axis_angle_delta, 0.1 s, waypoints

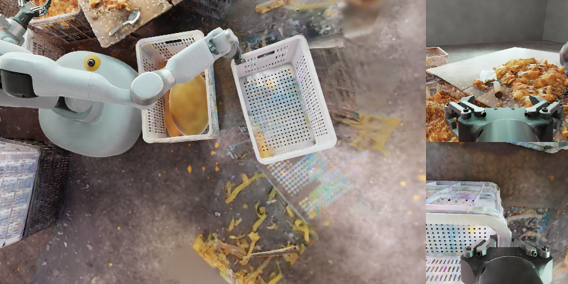R 382 -778 239, 17 -29 -94, 86 51 0, 17. L 416 201 438, 95 -15 -28, -15 -99 0, 102. Camera -41 -905 1438, -1 14 -99, 26 -96 -14

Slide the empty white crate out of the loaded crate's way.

right position: 0.7 0.8 0.6; rotation: 0.61 -0.68 0.40 1.4; gripper: 0.0
